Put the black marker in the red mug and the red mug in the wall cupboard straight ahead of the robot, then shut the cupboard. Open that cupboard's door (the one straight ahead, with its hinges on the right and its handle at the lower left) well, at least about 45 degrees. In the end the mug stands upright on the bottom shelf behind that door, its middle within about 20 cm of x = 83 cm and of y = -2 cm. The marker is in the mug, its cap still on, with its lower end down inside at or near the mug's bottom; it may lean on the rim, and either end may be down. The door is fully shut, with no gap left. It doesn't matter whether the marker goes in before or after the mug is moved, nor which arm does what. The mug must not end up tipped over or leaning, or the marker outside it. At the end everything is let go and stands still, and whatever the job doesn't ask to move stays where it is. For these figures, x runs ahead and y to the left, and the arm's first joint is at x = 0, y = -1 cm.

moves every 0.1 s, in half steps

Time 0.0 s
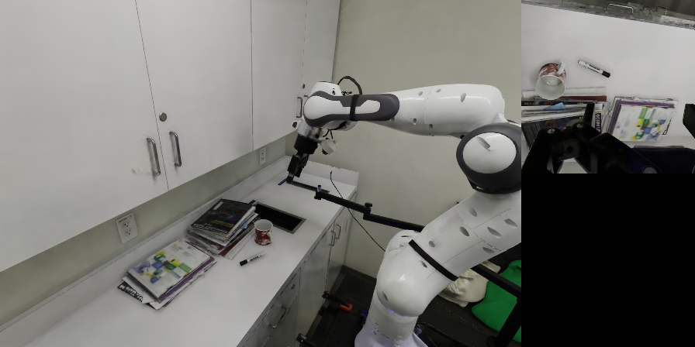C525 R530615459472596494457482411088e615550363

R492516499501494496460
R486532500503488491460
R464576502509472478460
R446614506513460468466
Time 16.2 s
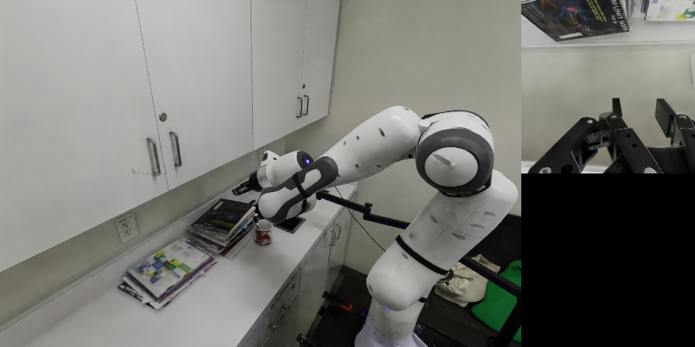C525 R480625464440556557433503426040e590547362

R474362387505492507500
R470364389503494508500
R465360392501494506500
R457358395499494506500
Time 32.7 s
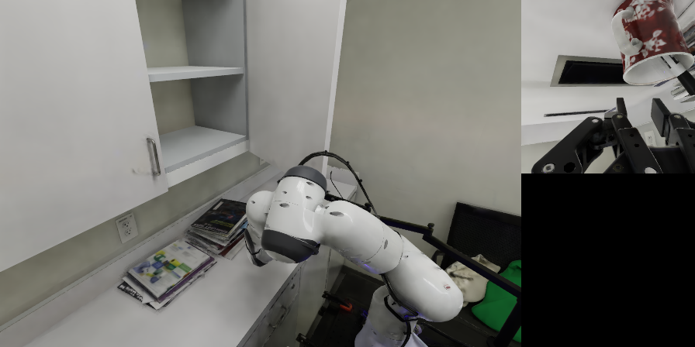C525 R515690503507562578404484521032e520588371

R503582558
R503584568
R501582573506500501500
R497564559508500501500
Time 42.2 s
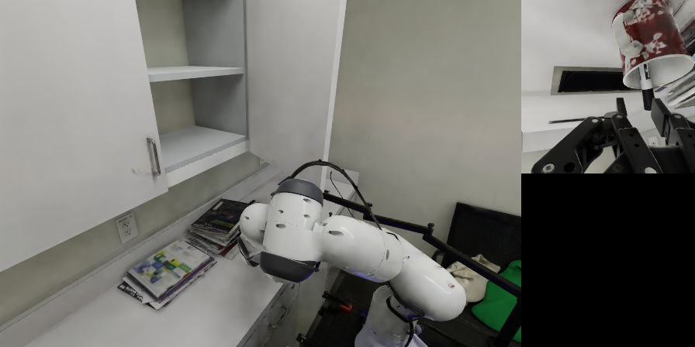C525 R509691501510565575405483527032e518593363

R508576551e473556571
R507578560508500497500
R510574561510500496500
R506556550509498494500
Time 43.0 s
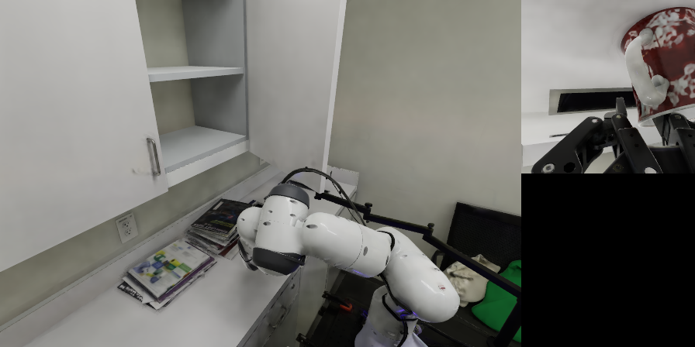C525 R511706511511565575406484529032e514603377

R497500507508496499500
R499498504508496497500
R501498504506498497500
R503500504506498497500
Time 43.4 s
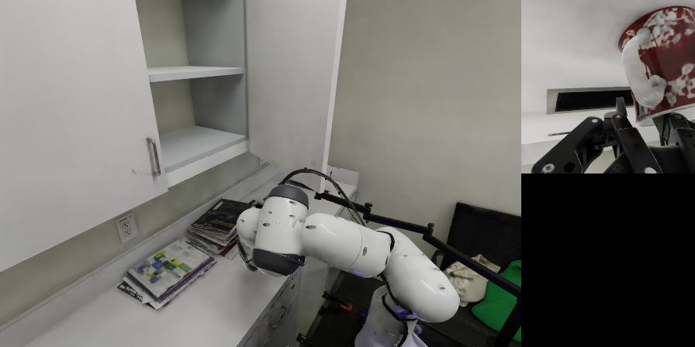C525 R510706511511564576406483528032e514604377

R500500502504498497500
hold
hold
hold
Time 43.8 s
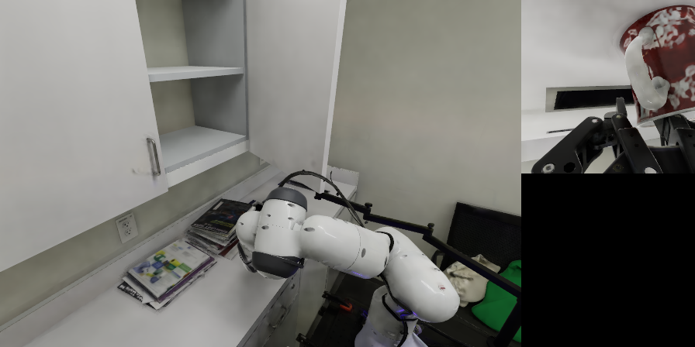C525 R511706511511563577405483527032e513606376

hold
hold
hold
hold
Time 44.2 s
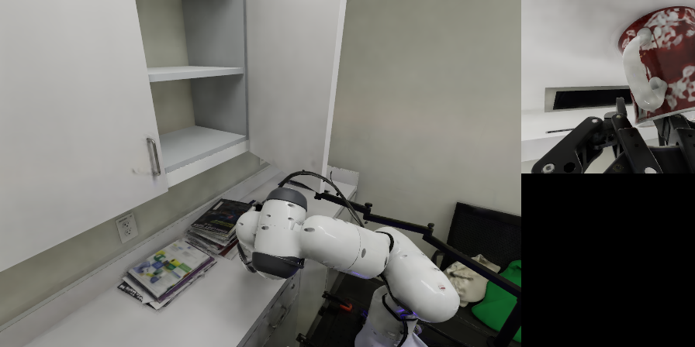C525 R510706511511563577405483527032e513606376

R504498499
R504498499
R504496499
R504494499
R504496499500500500468
R502498498500500500468
R501498496500500500470
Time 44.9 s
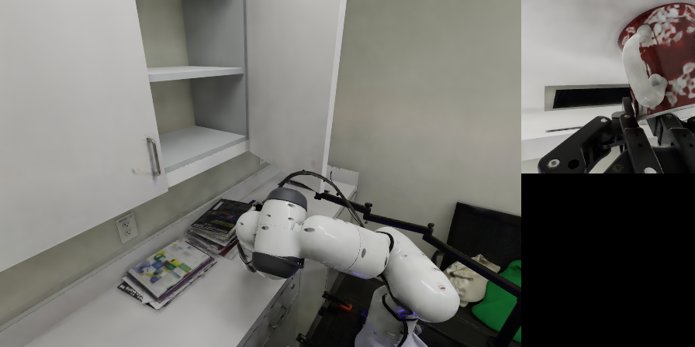C525 R510706512511563577405483527014e513606376

R501498496500500500480
R501500496500500500490
R501500496498500500490
R501500496498500500490
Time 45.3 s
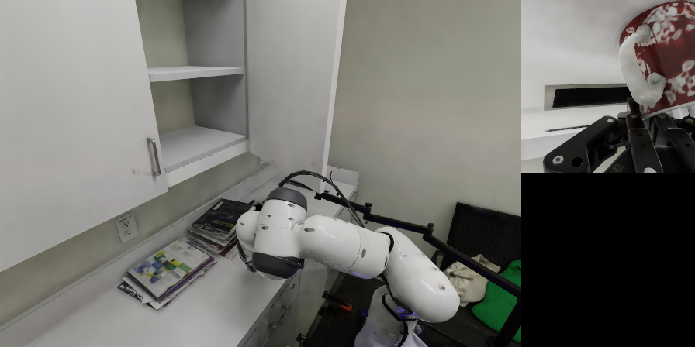C525 R510705512511562577405483527009e513605376

R501500496
R501500496
R501502496
hold
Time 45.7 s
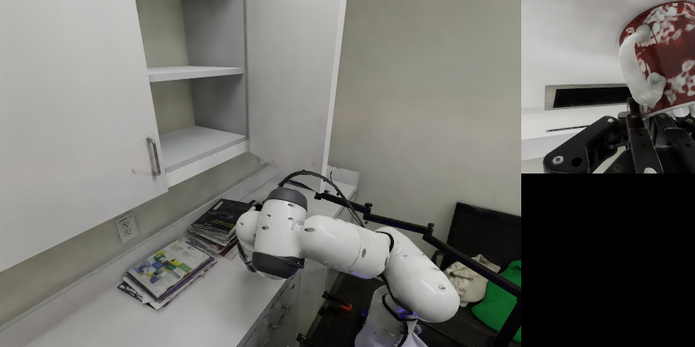C525 R510705512511562577405483527009e513605376

R499492494
R499482492
R493454483500496500491
R490428475
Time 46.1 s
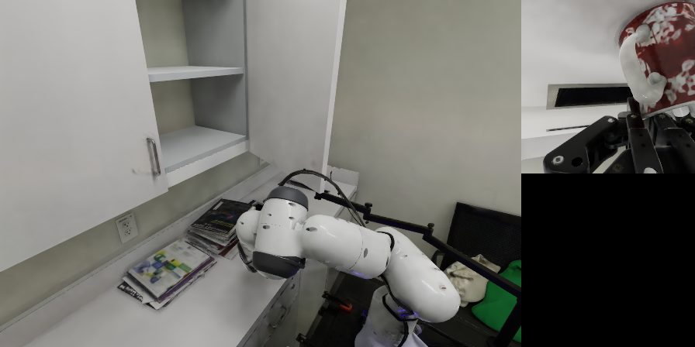C525 R511705510511563577405484526009e513604375

R481396467500492500491
R475378457498492502491
R467364443496488503491
R459356432496486503491
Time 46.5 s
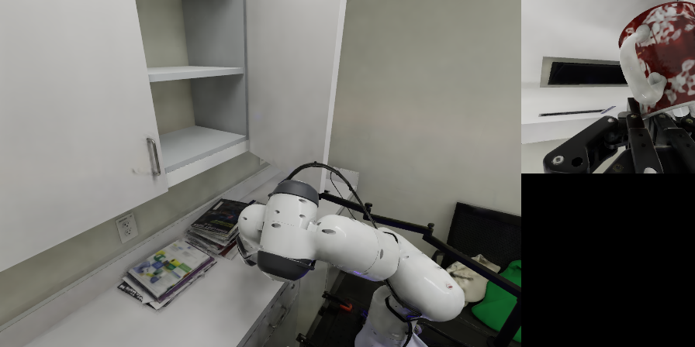C525 R507687504507561579403484521009e518594363

R451350421494484503491
R444348416494482503491
R440344414496480503491
R438344417498480502491
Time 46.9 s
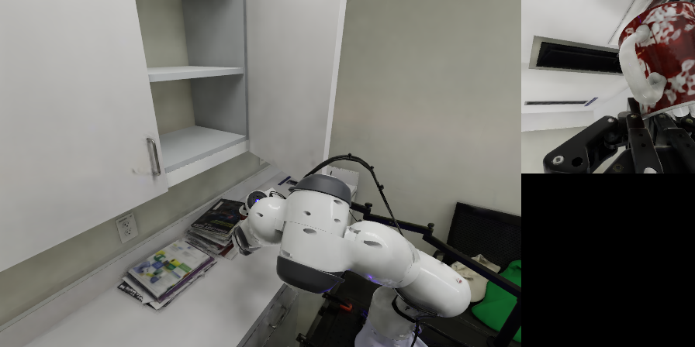C525 R499666492500563578402484512009e528583346

R437342419498480502491
R435338423500480502491
R434332425502478502491
R434326429504478501491
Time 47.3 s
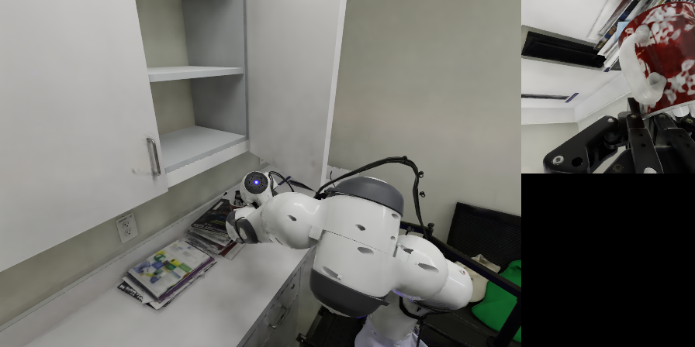C525 R490645479491565575401484502009e541577331

R434320431506478501491
R437314433506476501491
R435304433508476501491
R433296434511474502491
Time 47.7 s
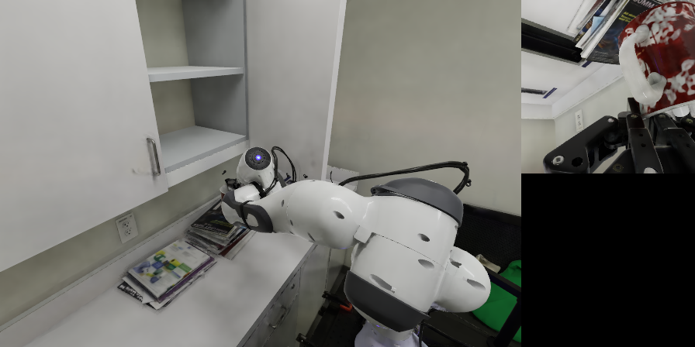C525 R483625468481567572402483490009e553572322

R433290434511474502491
R435286433511472502491
R437282433511472502491
R439280433511470502491
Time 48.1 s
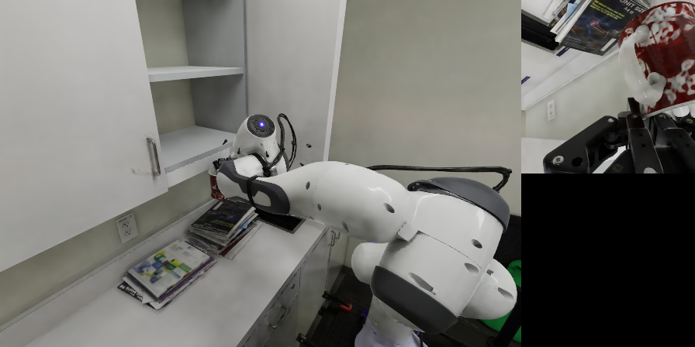C525 R476601459470566569405483475009e563570319

R443282434511470502491
R445286434511470502491
R450306441509472503491e538468522
R453326449507474503491e533464529
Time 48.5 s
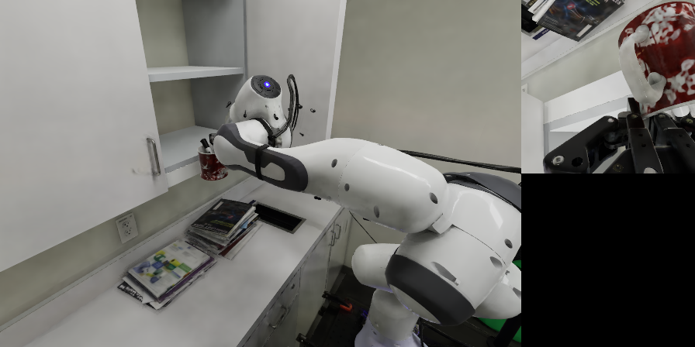C525 R470578451461565565409484462009e568567320

R462360462507480503491
R469384470505486503491
R476410479507492503491
R483426482507496503491
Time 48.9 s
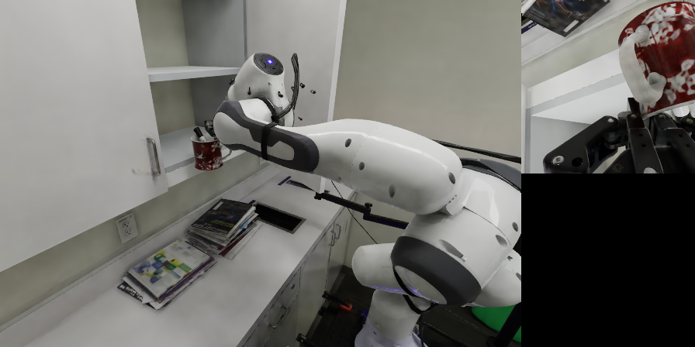C525 R467570448456566561412483455009e571564323

R487434484509498505491
R489436483509500505491
R489436481509500505491
R489436481509500505491
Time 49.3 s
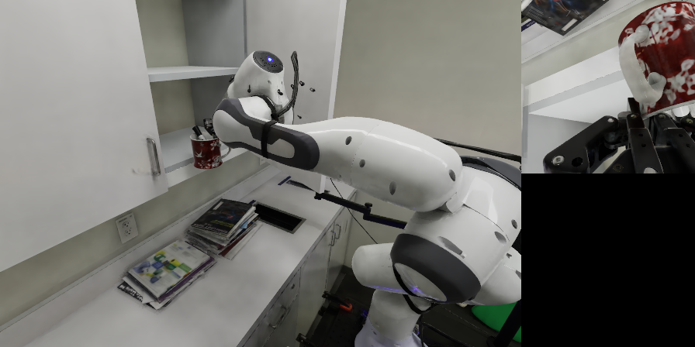C525 R466569448456566561412483455009e571563324

R491444483507500505491
R498462488
R503482493
R504496497
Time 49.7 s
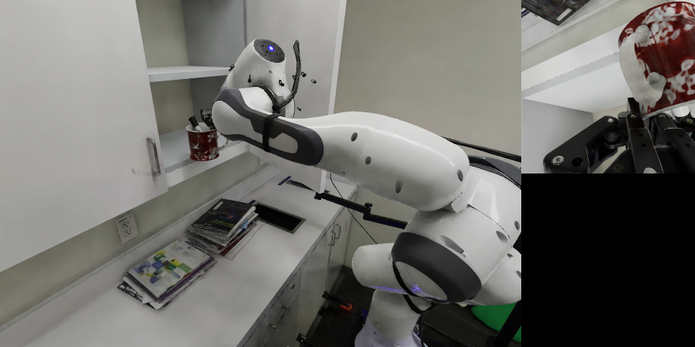C525 R465561446454563563413483453009e571563324

R504504499
R504506499
R502504502
R502504502
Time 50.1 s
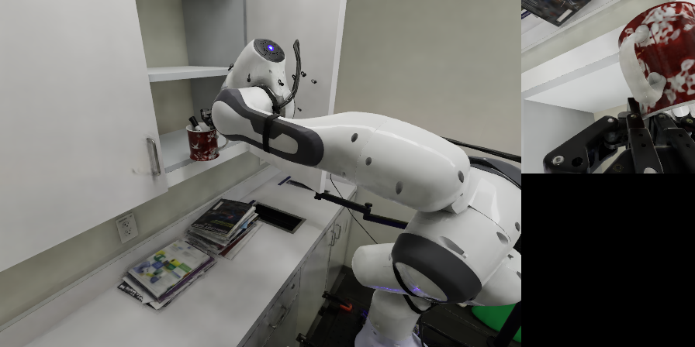C525 R465561446454563563413483454009e571563323

R502504502
R503504504
R502504502
R500502502
R500502502
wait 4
R486500514
R472500527
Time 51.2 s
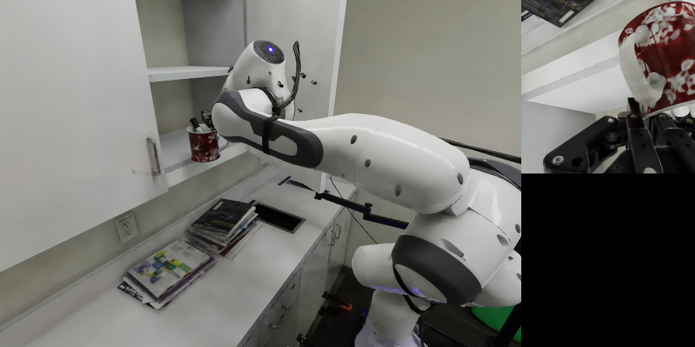C525 R466563446455563563412483455009e570563324

R442504558
R412502585
R387500607
R375496619
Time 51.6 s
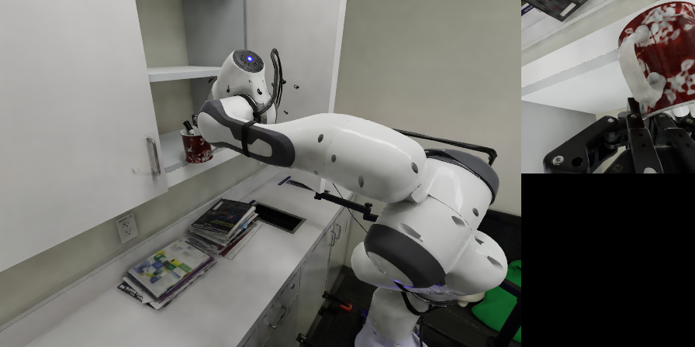C525 R456567457459563566411487457009e562562332

R375488617497494505491
R377478609495492507491
R394480588495492507491
R410482569495492507491
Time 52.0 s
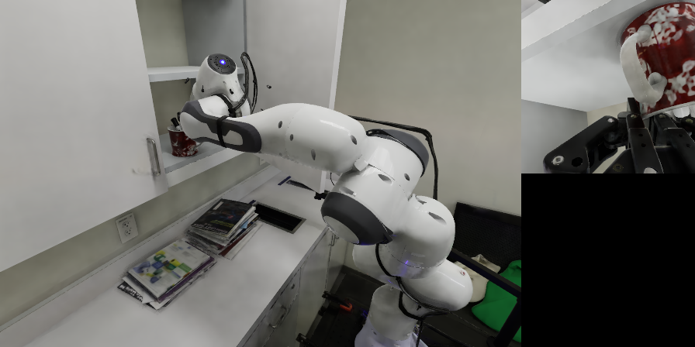C525 R441568474458563566411486457009e550560350

R432490543495492507491
R447496525497494505491
R462504506496494503491
R471510496496494503491
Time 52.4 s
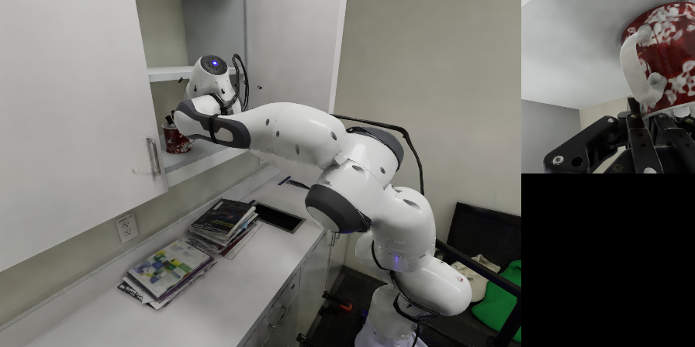C525 R434568480457562566412485456009e545561359

R480510491496496503491
R484510490496496501491
R486510488496496501491
R488510488496496501491
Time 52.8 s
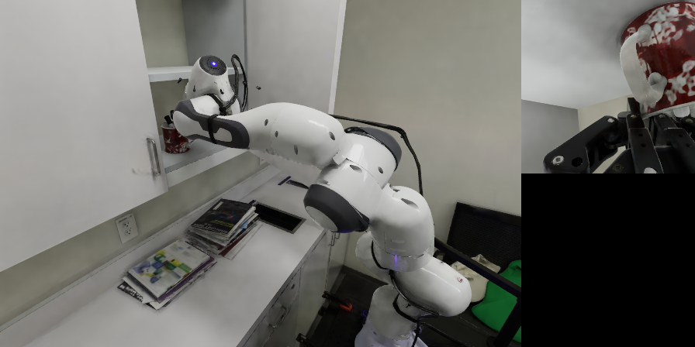C525 R434568481456562566412485456009e545562359

R488510488496496501491
R488510488496496501491
R490510489496496501491
R492510489494496501491
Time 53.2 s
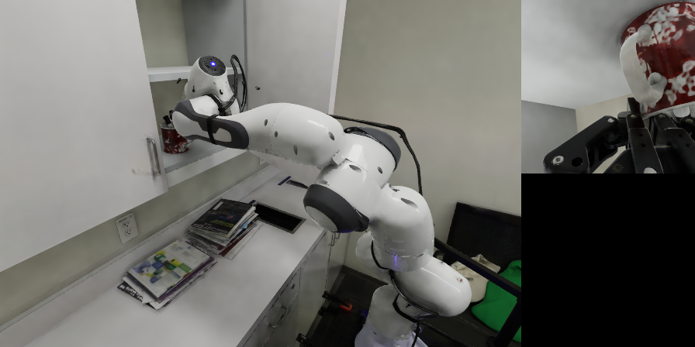C525 R433568480456561565412484455009e544562359

R497510492494496501491
R497510492
R499510492
R499510492
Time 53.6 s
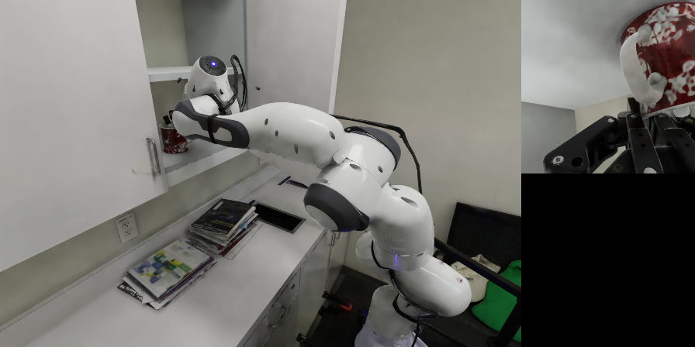C525 R432568480455562565412484455009e545562360

R499510492
R499510492
R499510492
R499510492
R499508492
R499508492
R499508492
R499508492498498498523
R499508492498498498523
R499508492498498498522
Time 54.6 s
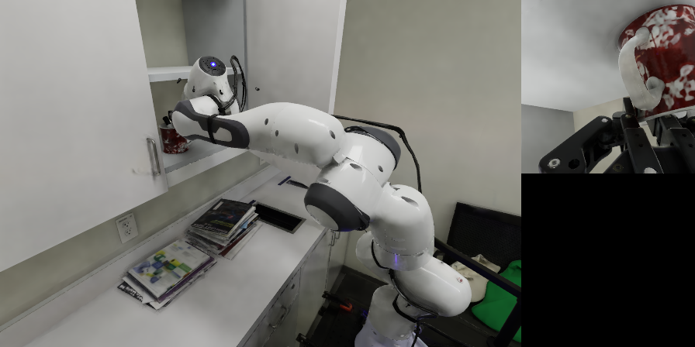C525 R431569479455562564413483454023e545562360

R501504496498500498513
R508496501
R509494503
R509494503
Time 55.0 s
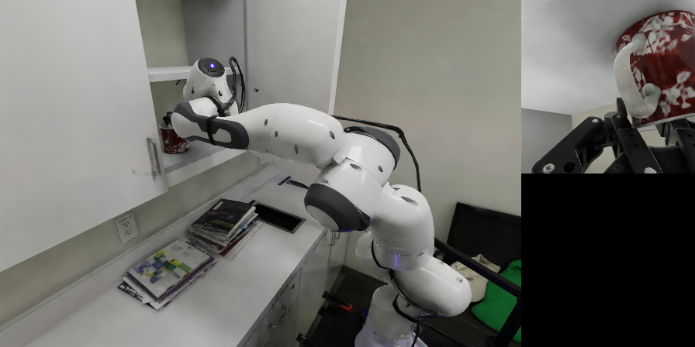C525 R431570479455563564413484454032e545562360

R509494503
R506494501
R502494500
R499494496
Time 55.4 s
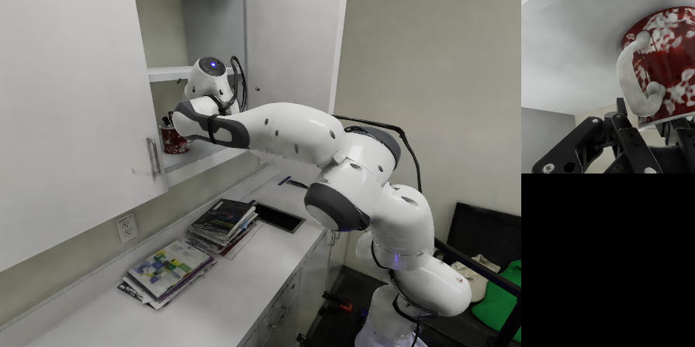C525 R432570480456563564412484455032e545561360

R497494496
R500484490
R505474483
R513450468
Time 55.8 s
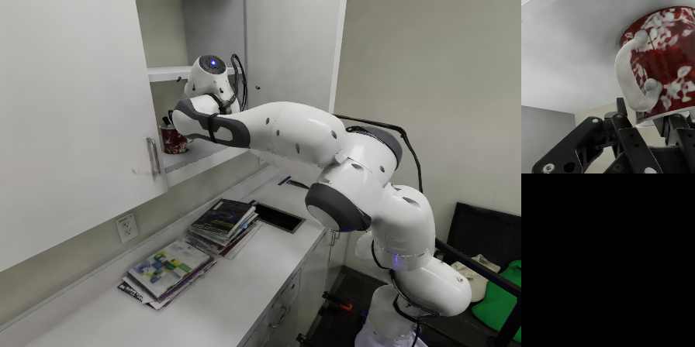C525 R433569479456563564412484455032e545561359

R519432454
R535428438
R549434425
R574456403
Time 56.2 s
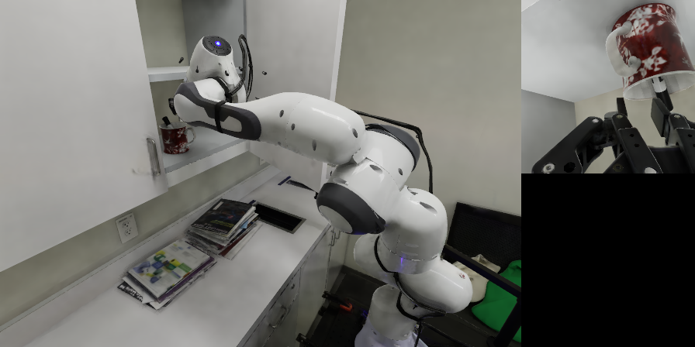C525 R437559471455563563413484454032e550559355

R591478386
R610492375500498500500
R622494373
R637490379510494498468
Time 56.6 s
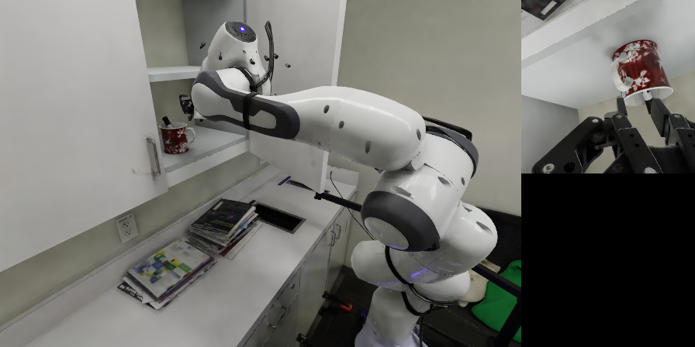C525 R452554451453565559414481452030e566557338

R648484383514490500468
R659480394518484499471
R668480398520480501481
R673480406520474501490
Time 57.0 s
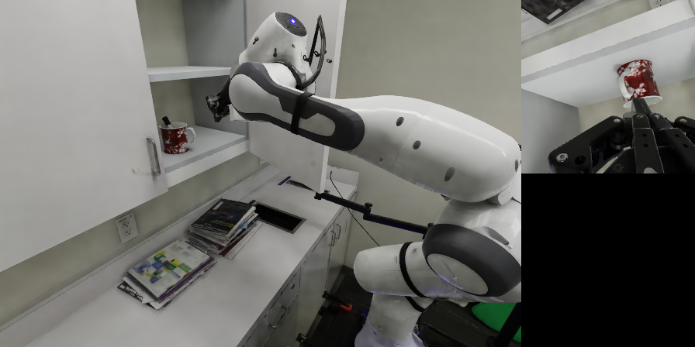C525 R472550435447563557420484442000e584562322

R676480407520472501500
R676482409520468501500
R672480408520466501500e654590435
R669482406520466501500e652598448
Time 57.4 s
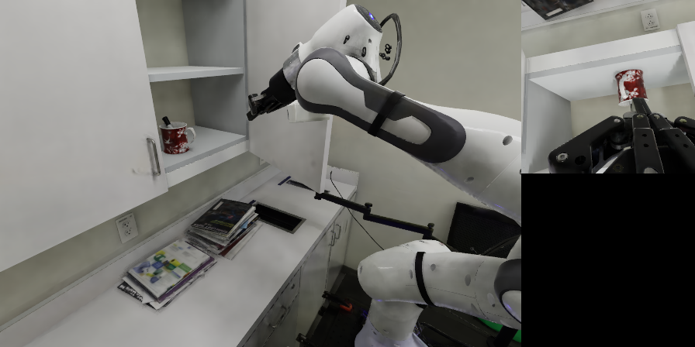C525 R497546422438560551431489429000e605571312

R667482407520466501500
R664482411522466501500
R660482414522468501500
R640486427520474501500
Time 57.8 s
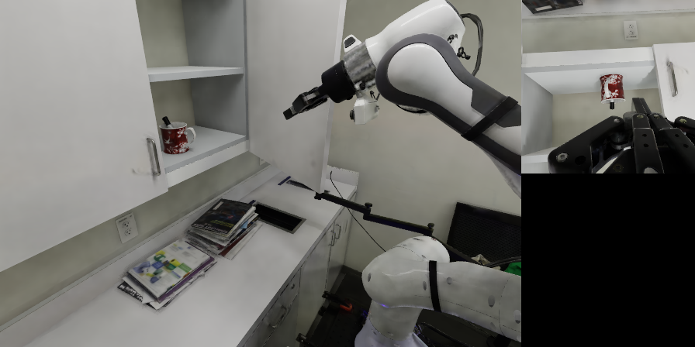C525 R520543409428556542446493416000e624583309

R622488436518478499500
R586494456516484499500
R560496472514490500500
R535500490510496500500
